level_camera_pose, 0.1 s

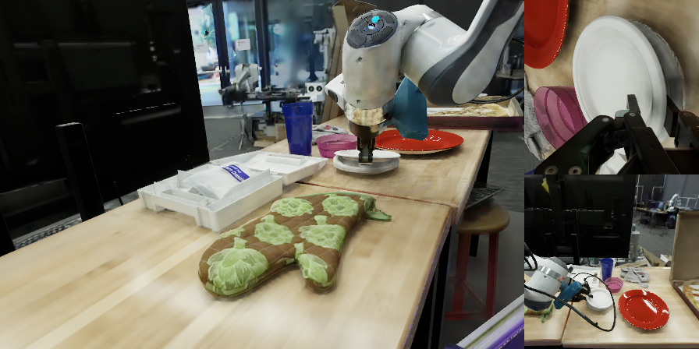R 219 222 735, 18 75 64, -23 66 -71, 25. Camera 270, -3 32 95, 100 8 0
R555556434518575564477566429025

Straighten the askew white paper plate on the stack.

R554556431517581556476559423032
